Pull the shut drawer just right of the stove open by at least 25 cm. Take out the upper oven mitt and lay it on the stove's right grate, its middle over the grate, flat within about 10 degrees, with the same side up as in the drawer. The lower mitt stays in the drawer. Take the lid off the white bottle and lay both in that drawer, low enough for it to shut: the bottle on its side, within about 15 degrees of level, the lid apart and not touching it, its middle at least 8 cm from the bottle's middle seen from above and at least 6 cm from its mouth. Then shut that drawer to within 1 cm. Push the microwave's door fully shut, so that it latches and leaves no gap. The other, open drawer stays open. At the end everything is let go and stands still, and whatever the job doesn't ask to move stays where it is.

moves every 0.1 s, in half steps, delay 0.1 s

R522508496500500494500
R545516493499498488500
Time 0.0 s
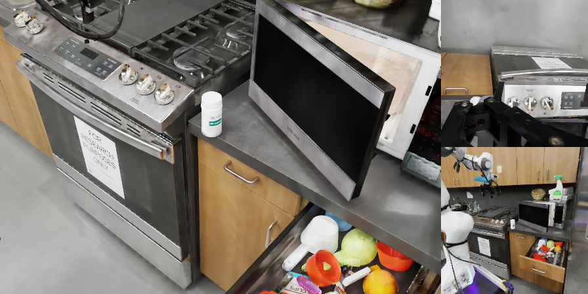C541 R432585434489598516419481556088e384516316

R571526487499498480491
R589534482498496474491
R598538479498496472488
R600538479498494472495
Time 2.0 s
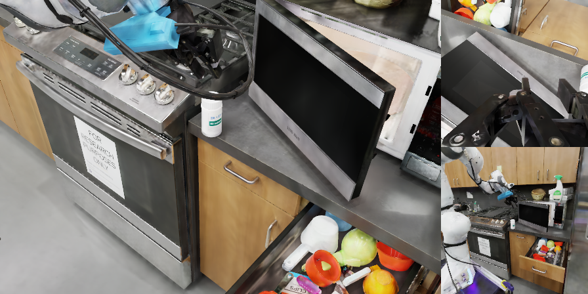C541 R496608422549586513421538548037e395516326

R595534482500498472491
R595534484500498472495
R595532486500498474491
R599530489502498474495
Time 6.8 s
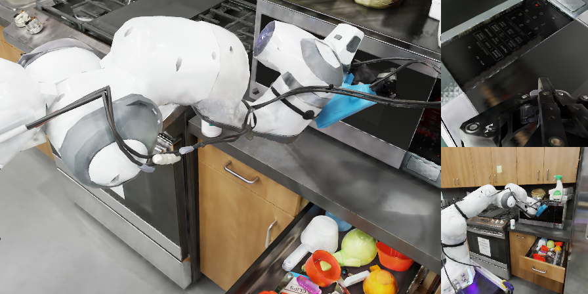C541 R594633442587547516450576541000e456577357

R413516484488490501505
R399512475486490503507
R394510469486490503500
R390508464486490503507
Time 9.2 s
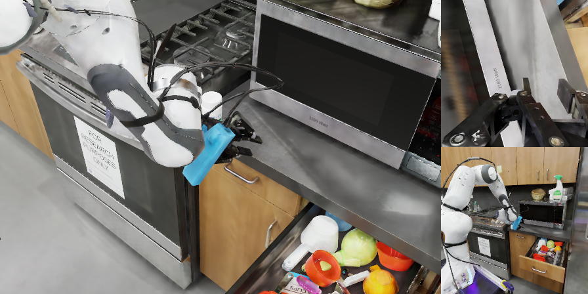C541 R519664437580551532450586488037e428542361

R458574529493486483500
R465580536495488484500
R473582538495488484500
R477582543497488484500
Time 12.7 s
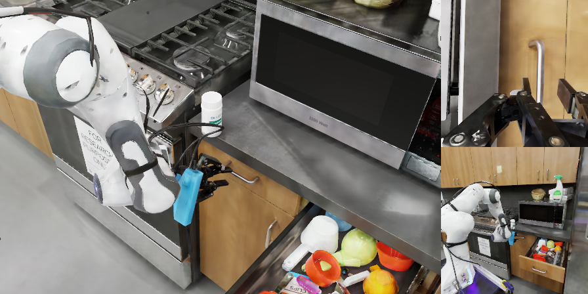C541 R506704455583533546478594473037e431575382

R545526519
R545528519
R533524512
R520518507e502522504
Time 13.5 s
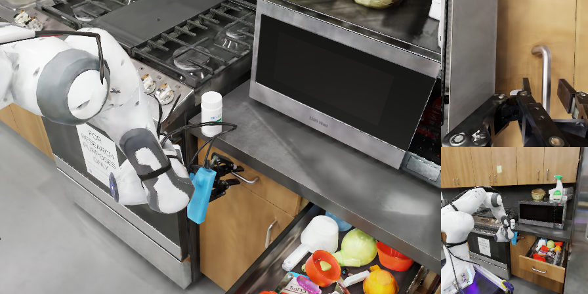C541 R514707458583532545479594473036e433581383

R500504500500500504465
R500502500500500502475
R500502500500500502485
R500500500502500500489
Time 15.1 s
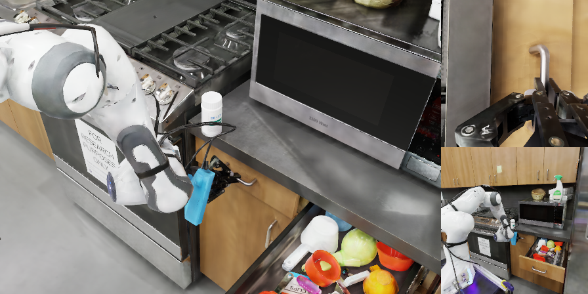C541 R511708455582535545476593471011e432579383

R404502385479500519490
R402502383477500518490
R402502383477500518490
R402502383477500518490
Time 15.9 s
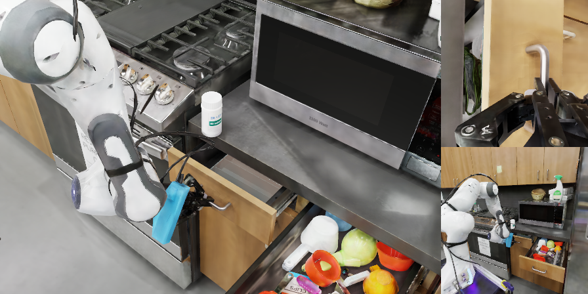C541 R493708434577551539465584458011e428563379

R402502383477500518490
R402502383477500518490
R402502385477500516490
R402502385475500516490
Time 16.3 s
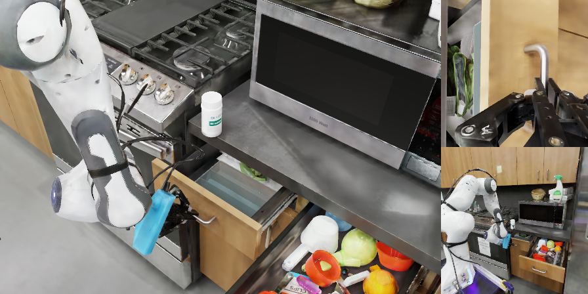C541 R484708423573558535460579453011e425556377

R402502385475500516490
R402502385475498518490
R402502385475498518490
R402502385475498518490
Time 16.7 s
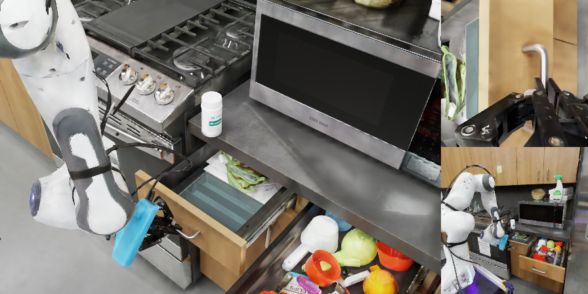C541 R474708411570565530455573449011e423551374

R402502385475498518490
R402504385473496516490
R403504387475496516490
R407504391475496516490
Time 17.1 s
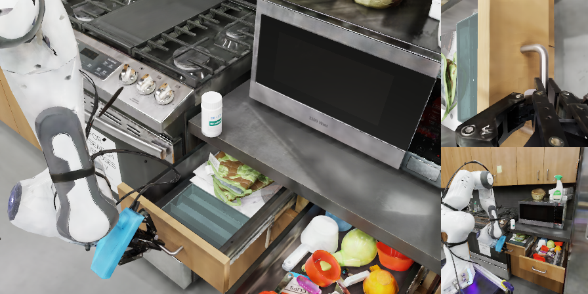C541 R465708400566571525450566444011e421547372

R415504400477496516490
R420504408477496514490
R437504428481496513490
R452502445485496509490
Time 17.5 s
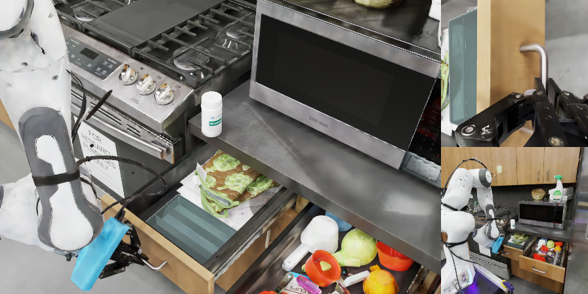C541 R457708391562576521447560440010e419544370

R463502459487496507514
R470502468490496505512
R472502470490496505512
R480500477490496503500
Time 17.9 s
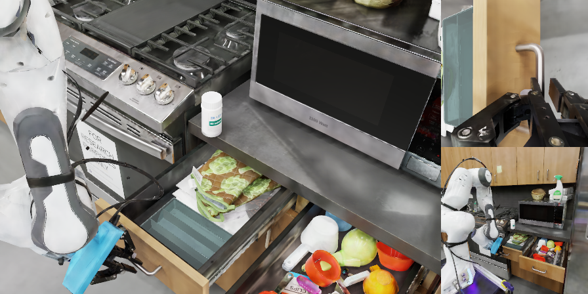C541 R454709387560578519446557438021e418543370

R483498481492498501500
R485498483494498502500
R489498487
R493498491
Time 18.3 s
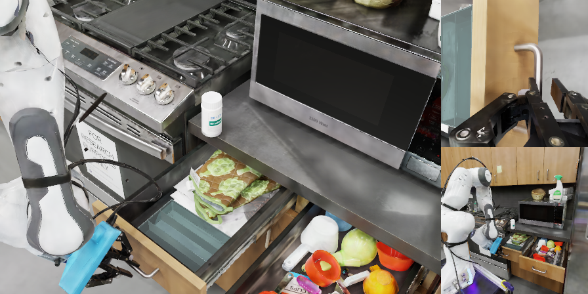C541 R453709385559579517446555436023e418543369

hold
hold
R502498504
R492480501
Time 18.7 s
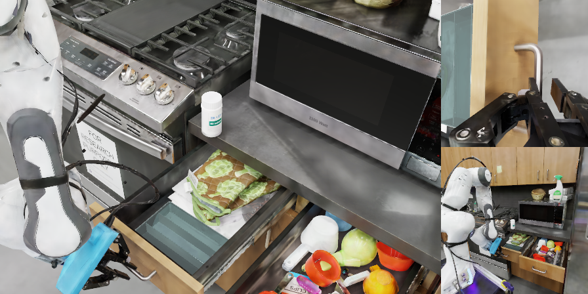C541 R452709384559579517446554435023e418542369

R480462499
R486420501504500500500
R496380506506500498500
R519354521510500497500
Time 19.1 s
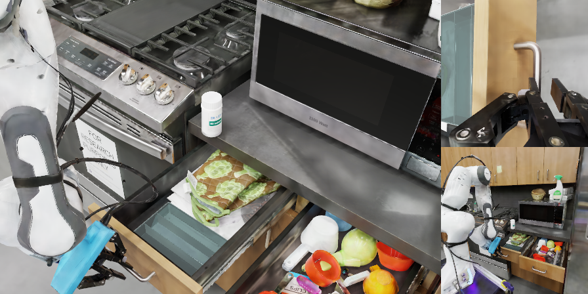C541 R449706383558580516445552435023e417539366

R542340533515500493500
R561364550519500491505
R570392559521500491505
R575432569522500494510
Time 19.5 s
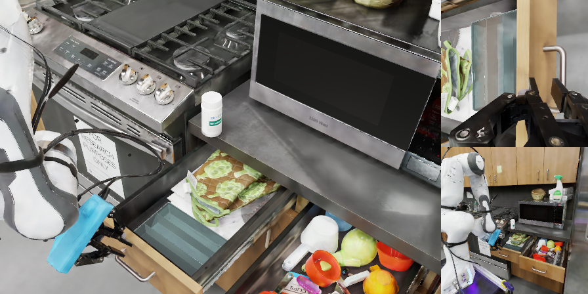C541 R452689387558579519445555437026e410527352

R577462577522500494505
R580482586522498496510
R582494592524500496505
R580504596524500498511
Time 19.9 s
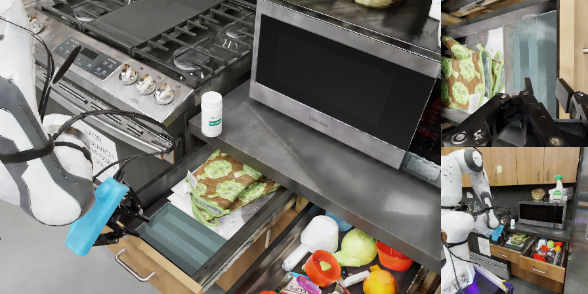C541 R460682395560576526447562442036e410525348

R578512596524500498506
R561514578518500499505
R553514574518500499505
R547512569516500501505
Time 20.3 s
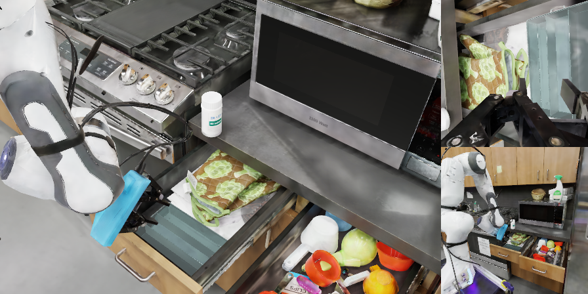C541 R469682404561572532448567447044e414528352

R546508567516500499505
R544506563516500499500e533526518
R538504559514500499500e531522516
R535504552514498499500
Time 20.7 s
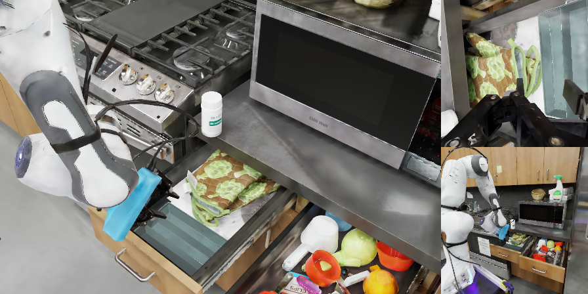C541 R473683409561571534447569451049e417531354

R535502546514498499500
R531502546512498499500
R529502546512500497500
R529502546512500497500
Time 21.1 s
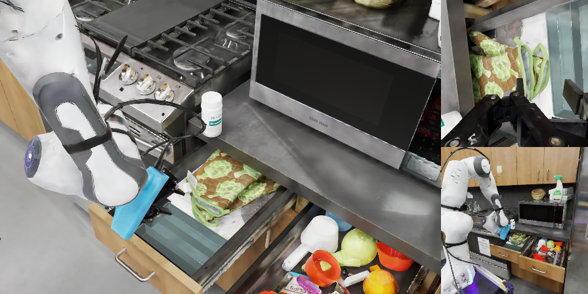C541 R476683412561571536447570452049e419532354

R525502544512498499500
R521502538510498499500
R520500533510498499500
R518500529508500499500
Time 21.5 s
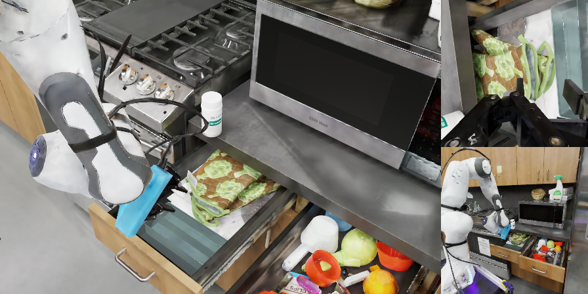C541 R477683414561570537447571453049e420533355

R516500529508500499500
R516500529508500499500
R512500525508498499500
R509502519506498498500
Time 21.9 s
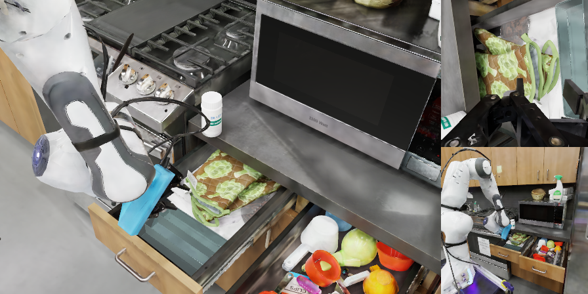C541 R478683416561569539447572455049e421533356

R503502510
R502500504
hold
hold
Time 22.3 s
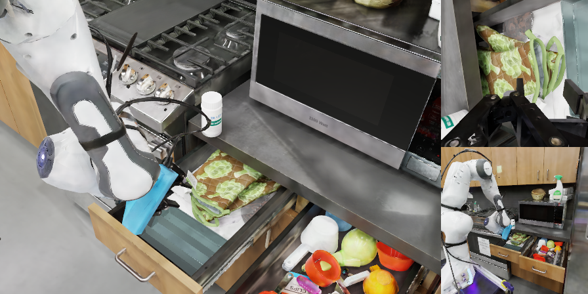C541 R479684418561568540447573456049e421534357

R498496498
R498496498
R498496498
R498496498
R498498498
R498498496
R498498496
R498498496
R500496498
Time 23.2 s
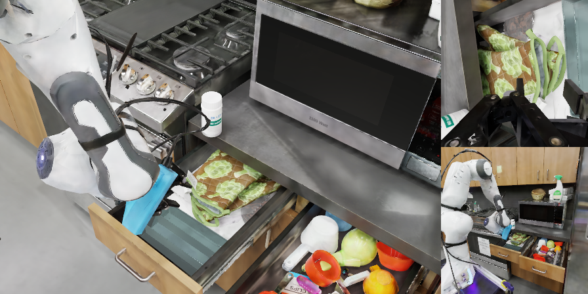C541 R479684418561568541448573456049e421535357

R500496498
R500496498
R500496498
R516512505
R531528512
R551548521
R566570529
R576588531
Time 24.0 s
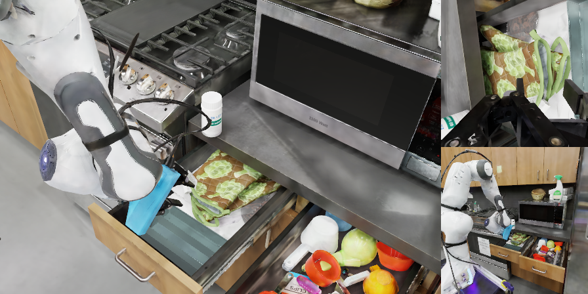C541 R482684419562567542449574456049e423536358

R580600534
R578602533e586598536
R576602533e584600528
R564588532
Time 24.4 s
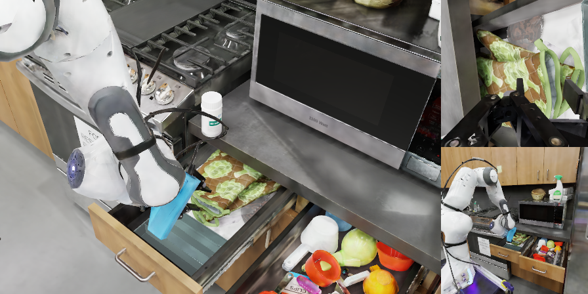C541 R491693423562566541449575457049e430545363

R552576530
R536566527
R526560526494498504500
R515550519494496504500e540546501
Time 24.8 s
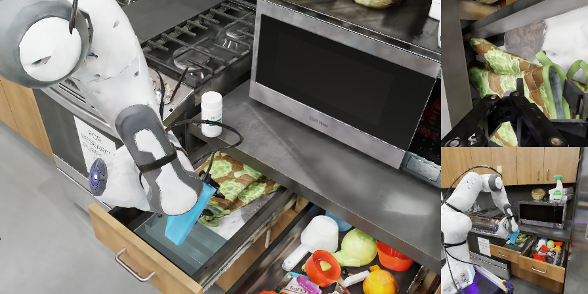C541 R499701426563566541449575458049e437553365

R509540513494496504500e534536496
R506532506494498504500
R508526501496500504500
R506524500496500504460
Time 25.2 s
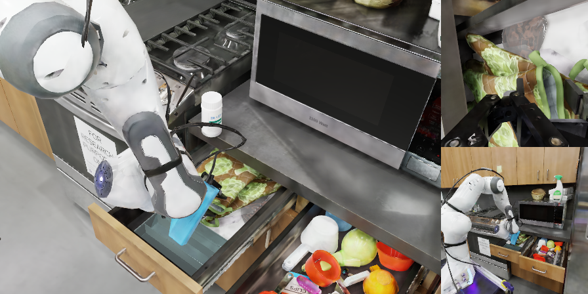C541 R500703428562566541449575458049e439556366

R504524502496500504460
R502522500496500504460
R502518498496500504463
R498514498496500504467
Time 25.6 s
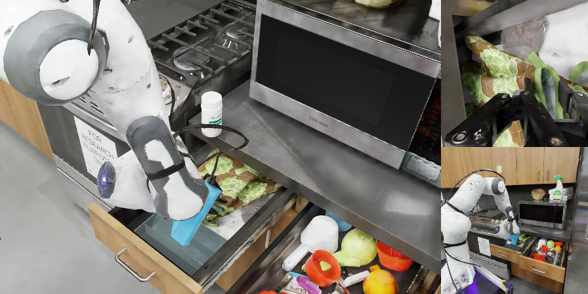C541 R501705429562566541449574457031e440557365

R494510498496500502469
R494508498498500502470
R492508497498500502471
R492506497498500502471
